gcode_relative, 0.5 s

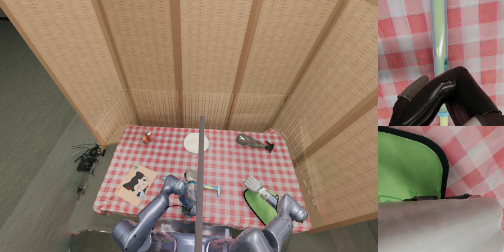R 390 -379 46, 11 -12 -99, 67 74 -2, 6, tips -3 98 103, -20 108 138, -26 79 95, -37 81 73, -56 79 71. L 385 31 69, 0 0 -100, 99 -15 0, 34, tips 14 91 118, 31 123 139, 29 79 81, 42 79 68, 57 78 57. Camera -57 18 1232, 62 4 -79, 8 -100 1

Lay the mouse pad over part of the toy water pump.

T1 G91 G1 X-0.8 Y-1.0 Z6.4 A0.0 B0.0 C0.0 S0.0
T2 G91 G1 X33.6 Y110.9 Z-3.1 A2.7 B-0.6 C-4.3 S40.1
